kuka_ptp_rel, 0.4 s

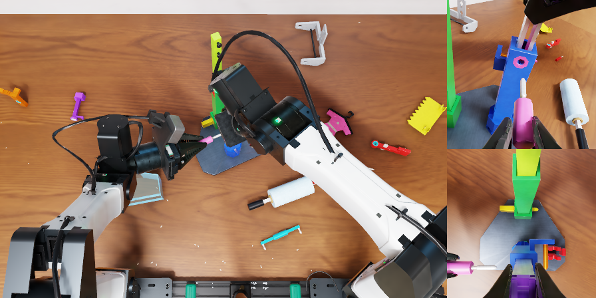R joints 43 99 88 -49 8 12, 344 16 213, 47 22 -86, 44 -90 1, 14. L joints -3 85 29 22 62 12, 307 89 156, 36 -89 -26, -86 -43 27, 13. Camera 29 36 909, 33 0 -94, 0 -100 0

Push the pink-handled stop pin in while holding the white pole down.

R: PTP_REL {A1 -0.05, A2 0.32, A3 0.05, A4 -0.06, A5 -0.14, A6 0.07}
R: GRIP(0.0)
L: PTP_REL {A1 -1.26, A2 0.58, A3 1.50, A4 -0.71, A5 -1.13, A6 -0.77}
L: GRIP(0.0)
